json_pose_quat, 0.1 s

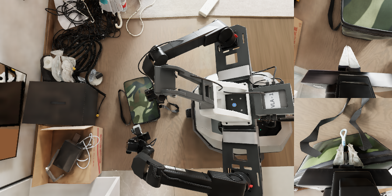R 246 -78 108, 0 15 -99, -6 99 15, 11. L 375 141 136, 19 -46 -87, -93 -37 0, 0. Camera 328 113 1193, 0 -18 -98, -100 -1 0
{"right": {"position": [0.246, -0.078, 0.108], "rotation": [0.003, -0.028, 0.997, 0.075], "gripper": 0.011}, "left": {"position": [0.375, 0.141, 0.136], "rotation": [0.143, 0.798, -0.544, 0.214], "gripper": 0.000}}

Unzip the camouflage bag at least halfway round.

{"right": {"gripper": 0.000}, "left": {"position": [0.376, 0.125, 0.120], "rotation": [0.146, 0.799, -0.543, 0.211]}}
